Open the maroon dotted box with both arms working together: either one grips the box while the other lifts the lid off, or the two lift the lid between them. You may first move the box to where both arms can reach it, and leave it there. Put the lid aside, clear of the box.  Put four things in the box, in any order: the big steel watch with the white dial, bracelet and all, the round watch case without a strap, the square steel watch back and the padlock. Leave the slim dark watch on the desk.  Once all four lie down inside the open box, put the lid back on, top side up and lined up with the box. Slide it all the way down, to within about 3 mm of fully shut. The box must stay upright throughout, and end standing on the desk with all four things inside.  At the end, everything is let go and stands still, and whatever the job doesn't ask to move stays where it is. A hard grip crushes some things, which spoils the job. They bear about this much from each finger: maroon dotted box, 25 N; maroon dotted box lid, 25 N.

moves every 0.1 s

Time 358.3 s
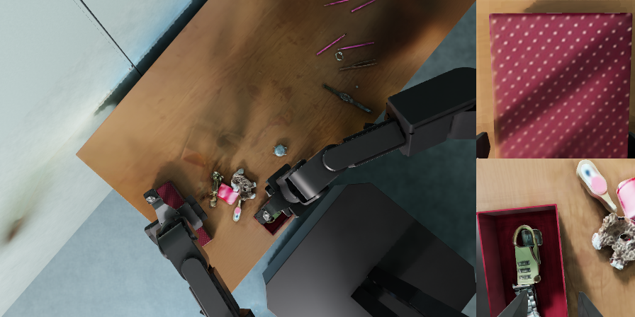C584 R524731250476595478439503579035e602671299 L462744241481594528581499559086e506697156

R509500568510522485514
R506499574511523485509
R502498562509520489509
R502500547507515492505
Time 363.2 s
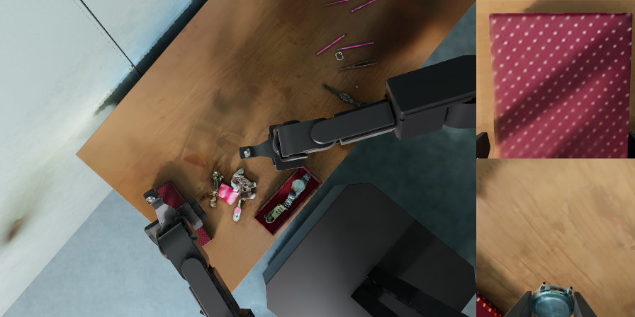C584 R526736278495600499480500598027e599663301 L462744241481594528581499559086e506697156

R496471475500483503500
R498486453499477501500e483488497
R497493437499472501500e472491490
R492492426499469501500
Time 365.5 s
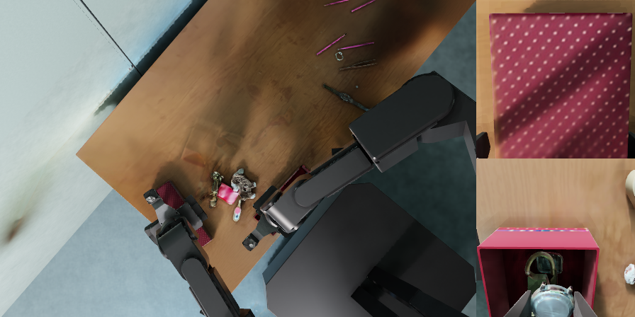C584 R522739241495600495428500569028e580660291 L462744241481594528581499559085e506697156

R503509497501499499509 L500500500500500500495
R502505497501499500505 L500500500500500500492
R503505497 L500500500500500500492
R503505496 L500501500500500500492
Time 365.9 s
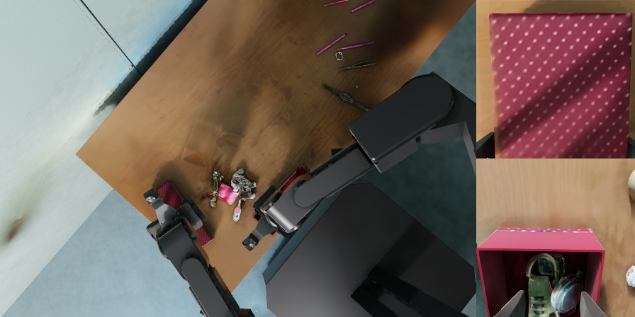C584 R522740241495600495428499569036e580661290 L462744241481594528581499559074e506697156

R503505496 L500500500500500500492
R503504496 L500500500500500500492
R502502497 L500500500500500500492
L500500500500500500495
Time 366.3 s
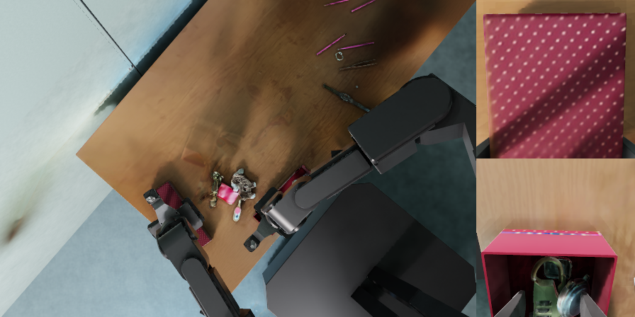C584 R523741241495600495427500569036e580661290 L462744241481594528581499559069e506697156

L500501500500500500495
L500500500500500500506
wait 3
R500491500 L500492500
R500483500 L500483500
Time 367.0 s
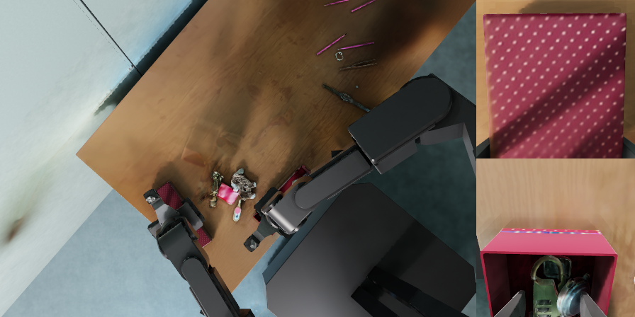C584 R523741240496600496427500569036e581661291 L462743240481594527581500559069e505697156

R504473503497500503500 L501468502
R506466510495500506500 L503455504
R521473532488502513500 L511458509504509501500
R534484546482504518500 L520467511505516500500
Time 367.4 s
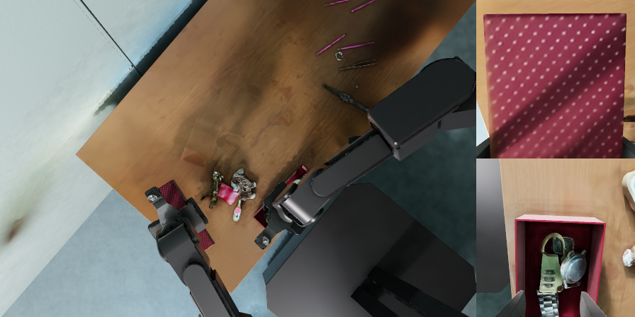C584 R527731244482597482427499568036e592658298 L466731241484595529585498552069e504695154

R548491559481506519500 L534483508502522498500e490490488
R552495554480505519500 L546490509502527498500e489489488
R549492549480504519500 L550494508501530500500
R546491552481505520500e586496507 L553492511502530497500
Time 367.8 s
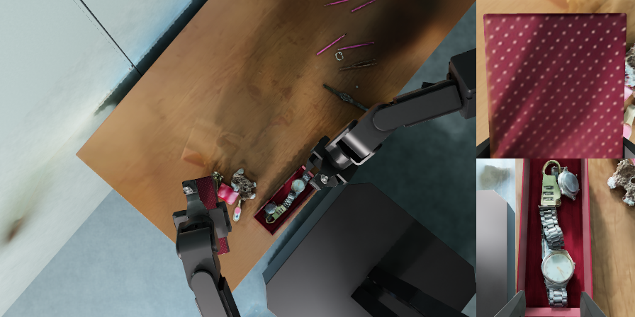C584 R545728262454576454428499570036e628656310 L484728244502594534598492516069e500692151

R543493555482506519500e574497500 L554494511502529497500
R542499560482509516500 L553495510502528497500e488485506
R530501551489508511500 L554493512502529496500e485480512
R520502540495507506500 L549493508501531500500
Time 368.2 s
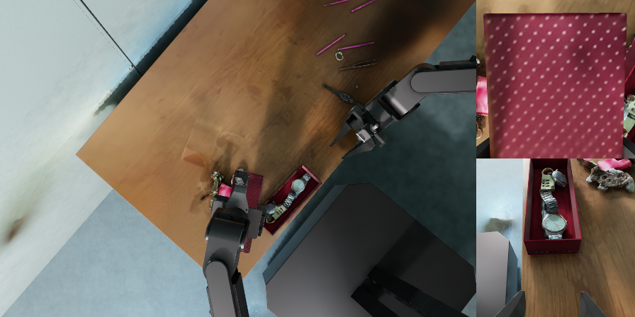C584 R559727277437551442432500574036e648655310 L506727247521593531596487474069e497688154

R508499521498503503500 L550493510502529497500
R503500512 L555495512501529496500e493484529
R501498510 L554495516501527496500e492480535
R501497509 L544496512501525499500
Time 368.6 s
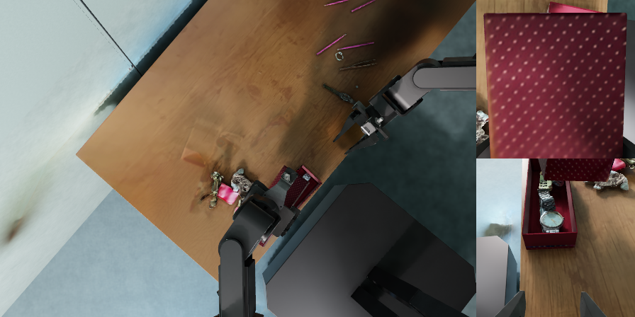C584 R560727279436549441433501574036e650655309 L526725249536591521577484438069e495682163

R501498509 L528503508500515499500
R500497509 L519509506500507498500e498489517
R501498508 L508511505e495487511
R501498506 L499511501
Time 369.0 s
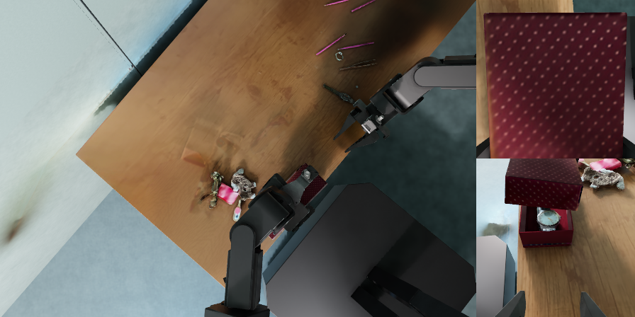C584 R560727280435550442433500575036e650655309 L534728251541589518569483430069e494679169

R501499503 L496508501
L497504500
L499502500
hold
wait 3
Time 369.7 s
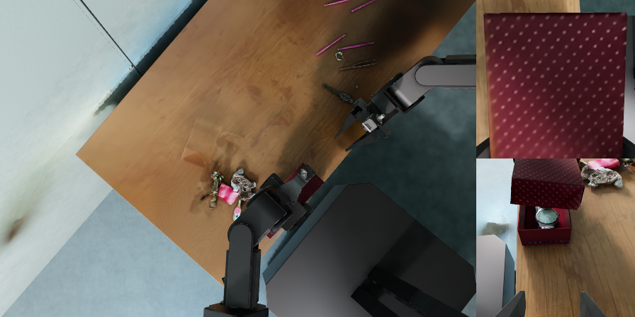C584 R561727281435550443434500575036e650655309 L533729251540590518570482431069e494679169

hold
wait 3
L499505501
L498511501
L497515500
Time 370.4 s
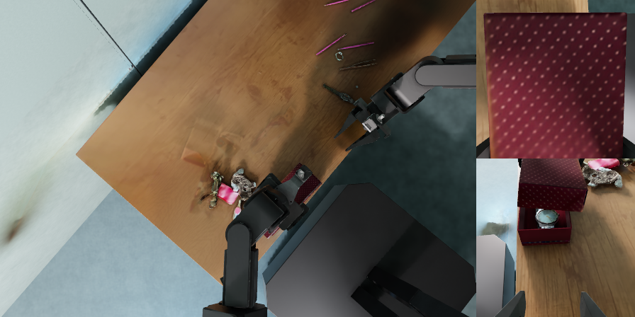C584 R561727281435550443434500575036e650655309 L531731252539590519570484431069e494679169

L498514500e501499504
L502510500e500498504
L502505499
L501499502
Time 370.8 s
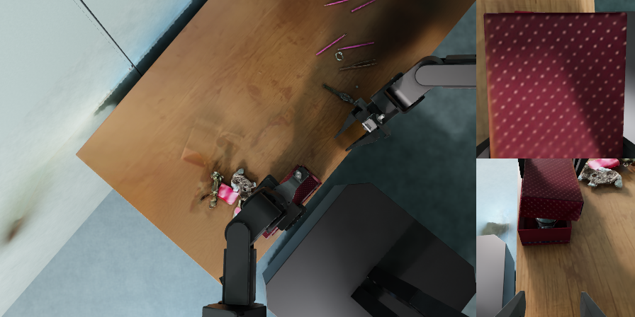C584 R561727281435550443434500575036e650655309 L531735251540590518570482431069e494679169

L501498502
L501498502
L501498502
L501498502
L501498502
L502498502
L502499501
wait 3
L502500499
L503500497
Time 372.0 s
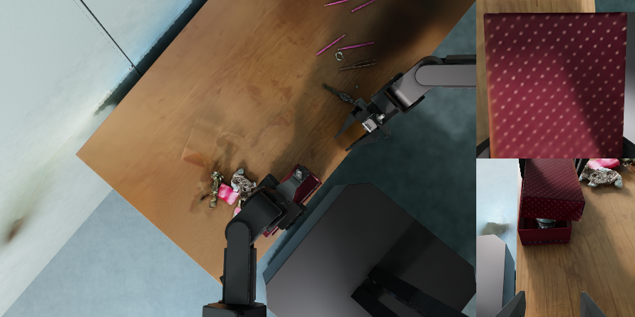C584 R561727281435550443434500575036e650655309 L531735251540590518570482431069e494679169

L504500496
L505500495
L504501494
L504502493
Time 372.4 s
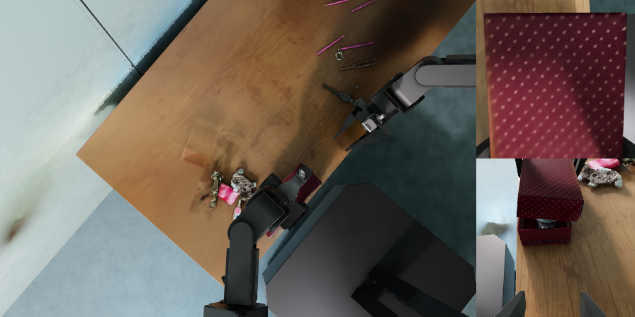C584 R561727281435550443434500575036e650655309 L532733252540590519570483430069e494679169

L505503494
L504504496
L504504497
L505504499
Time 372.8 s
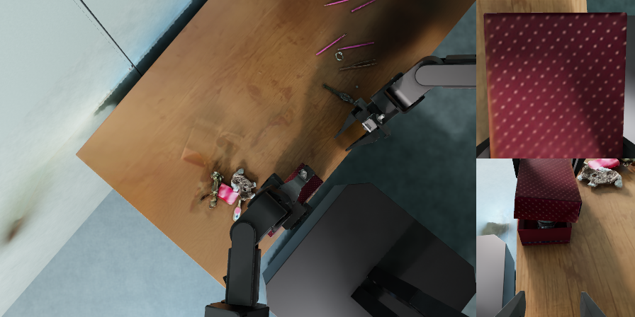C584 R561727281435550443434500575036e650655309 L533733252540590519570483431069e494679169

L506504499e500499504
L508504501e501499505
L508504499499502501500
L507501501500501502500
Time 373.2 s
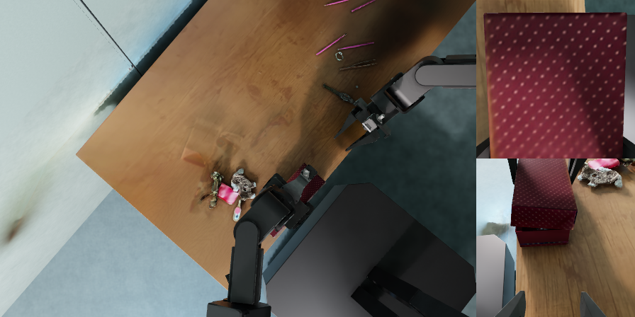C584 R561727281435550443434500575036e650655309 L535735252539590518571483432069e495680170

L506502499
L508502498501502501500
L508503498501502502500
L508503498
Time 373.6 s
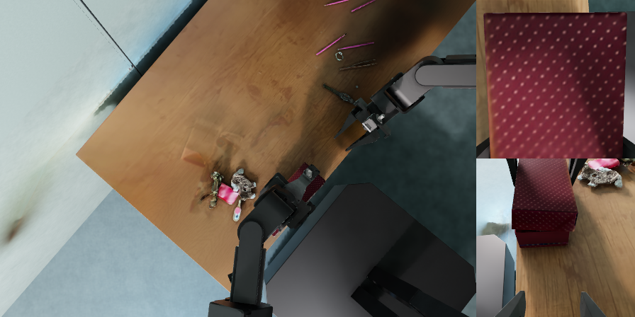C584 R561727281435550443434500575036e650655309 L535735252536591519571486431069e495680170

L509503498501501501500
L509504498501501502500
L512505497
L512505496500501501500
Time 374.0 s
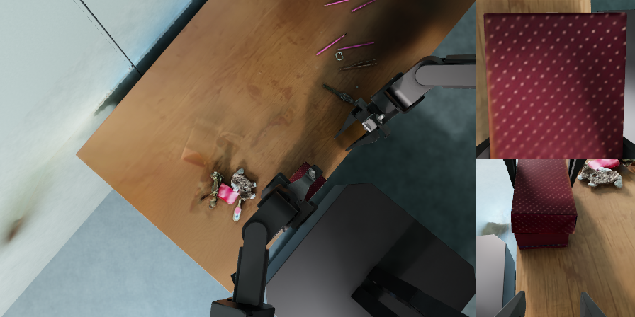C584 R561727281435550443434500575036e650655309 L535735253533592520572489431069e495680170

L511506496
L513506496500502500500
L511507496500502501500
L512507496
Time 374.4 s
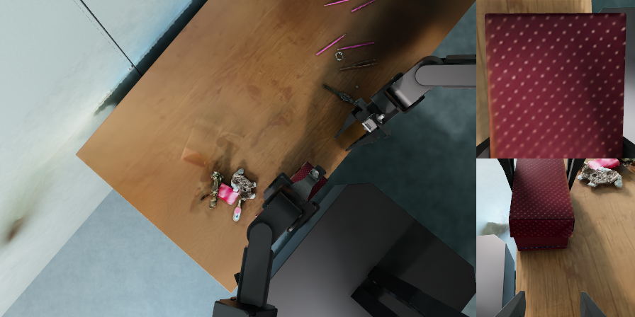C584 R561727281435550443434500575036e650655309 L536736253531593521572492431069e496681170

L511508496501501501500
L510509496501501503500
L510510494501501503500
L509512493500501502500
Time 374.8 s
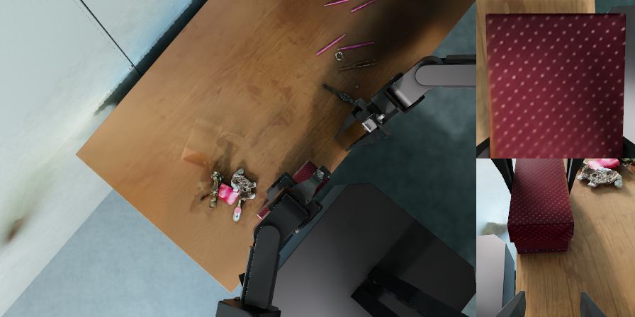C584 R561727281435550443434500575036e650655309 L537736253526593524572498431069e496682170

L508514492500501502500
L506512494500501503500
L504510495
L503511496
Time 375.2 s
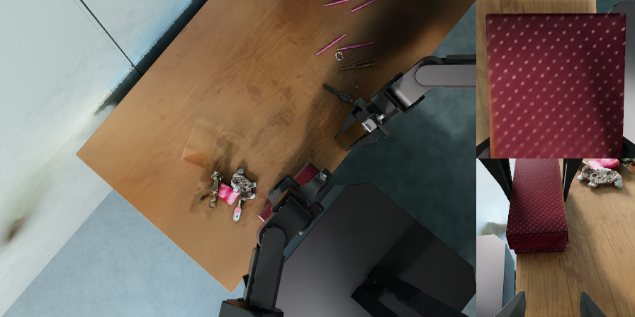C584 R561727281435550443434500575036e650655309 L538739253523594526572501430069e497683170

L502510496
L502509495
L502507496
L502507496
L502507496
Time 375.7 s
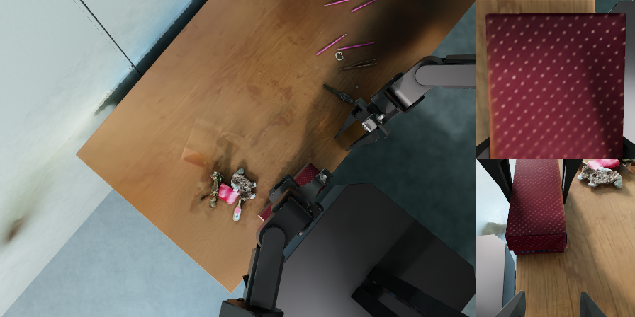C584 R561727281435550443434500575036e650655309 L538740253523594525572501430069e497683170

L502507496
L502505497
L501503498
hold
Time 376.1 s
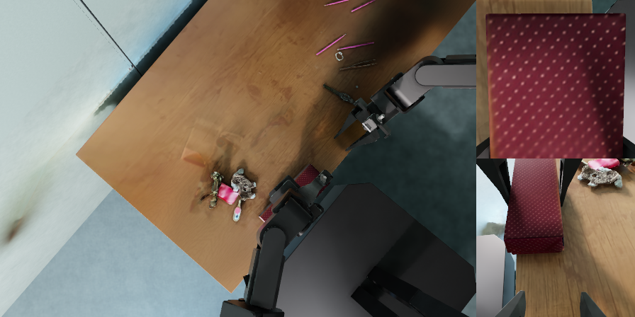C584 R561727281435550443434500575036e650655309 L538741252523594525572500430069e497684169

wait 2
L500502500501500499500
L500503500502500498500
L500502499
L498501498
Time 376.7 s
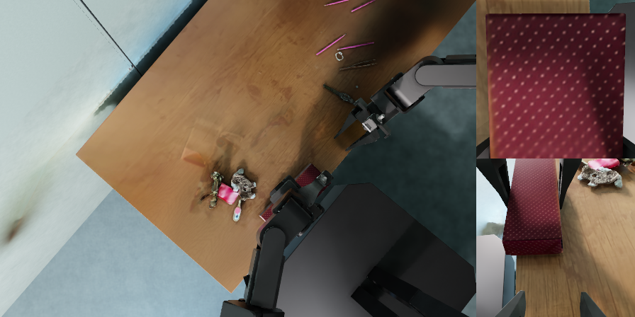C584 R561727281435550443434500575036e650655309 L539742252525593526571501430069e498684169

L498501498
L498501499
L499501499
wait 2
L499501499
L498501499
L498501499
L498501499
L498501499
hold
L499501499500500500519
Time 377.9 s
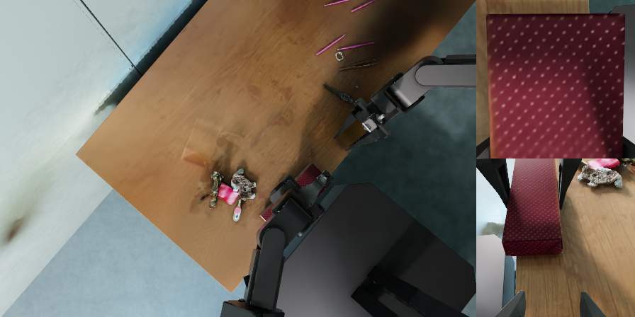C584 R561727281435550443434500575036e650655309 L539742252526593526571500430071e498685169

L499501499500499500519
L498500500500500501513
L498496502
L499496503
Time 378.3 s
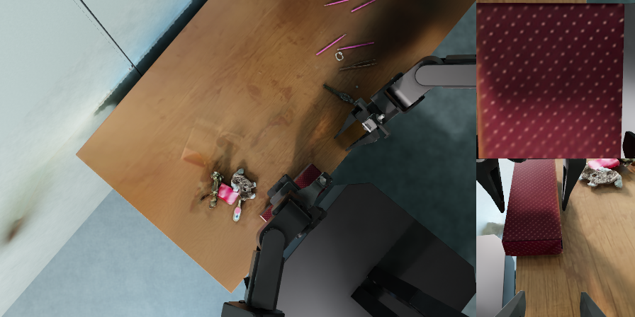C584 R561727281435550443434500575036e650655309 L539743251526593526571500430086e498685168

L500497502
L500497502
L500490502
L500482502
L499471499
L496464496
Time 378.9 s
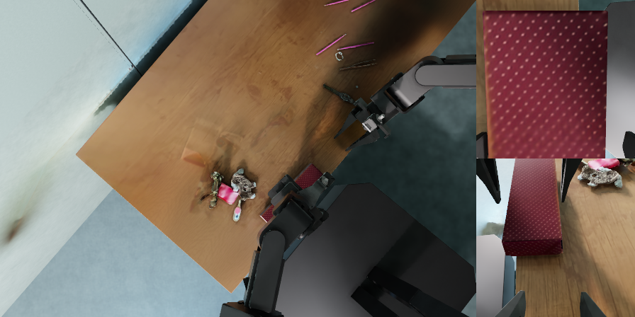C584 R561727281435550443434500575036e650655309 L539738250525594524571499430086e496683167

L484460487
L477458480
L479468481
L486477488
